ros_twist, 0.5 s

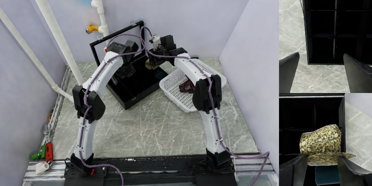R 574 -58 159, 65 45 -61, 58 -82 1, 51. L 422 132 186, 39 30 -87, 59 -81 -1, 80. Camera -141 32 851, 57 0 -82, -2 -100 -2

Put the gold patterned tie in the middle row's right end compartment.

right_twist: {linear: {x: 0.000, y: 0.000, z: 0.000}, angular: {x: 0.01, y: 0.00, z: 0.01}}
right_gripper: {position: 0.029}
left_twist: {linear: {x: 0.001, y: -0.002, z: -0.002}, angular: {x: -0.01, y: 0.00, z: 0.00}}
left_gripper: {position: 0.081}
